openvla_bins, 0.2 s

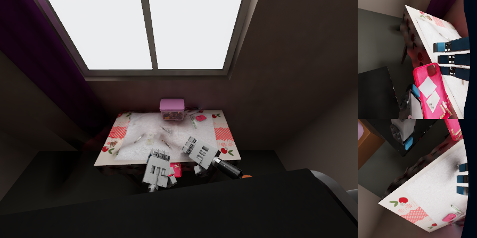R 126 244 677, 45 52 73, 25 71 -66, 141, tips -103 -34 149, -167 -204 124, -133 -217 126, -104 -235 124. L -102 287 667, -38 54 75, -34 -84 43, 63, tips -101 51 143, -115 141 143, -85 152 141, -46 146 129. Base. Head -8 49. Camera 707, 0 -66 -75

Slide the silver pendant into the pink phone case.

124 132 125 128 128 128 254 128 128 128 128 128 128 128 128 128 128 128 128 128 128 128 128 128 128 106 128 128 128 128 128 128 128 128 128 128 128 128 128 128 128 128 128
